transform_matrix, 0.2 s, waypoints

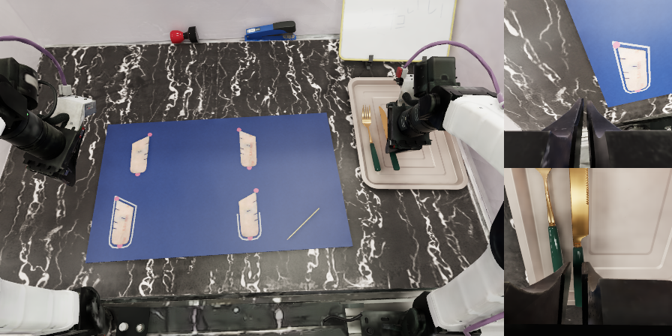R 386 -316 49, 40 -2 -92, -1 -100 1, 12. L 267 369 120, 15 -5 -99, -26 -97 1, 0. Camera 2 -1 702, 44 2 -90, 2 -100 -1
right matrix: 0.918 -0.010 0.397 0.386 -0.004 -1.000 -0.017 -0.316 0.397 0.014 -0.918 0.049; gripper: 0.012
left matrix: 0.954 -0.257 0.155 0.267 -0.252 -0.967 -0.046 0.369 0.161 0.005 -0.987 0.120; gripper: 0.000

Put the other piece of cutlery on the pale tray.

right matrix: 0.903 0.012 0.430 0.400 0.009 -1.000 0.010 -0.331 0.430 -0.006 -0.903 0.043; gripper: 0.000
left matrix: 0.954 -0.257 0.153 0.267 -0.253 -0.966 -0.047 0.369 0.160 0.006 -0.987 0.120
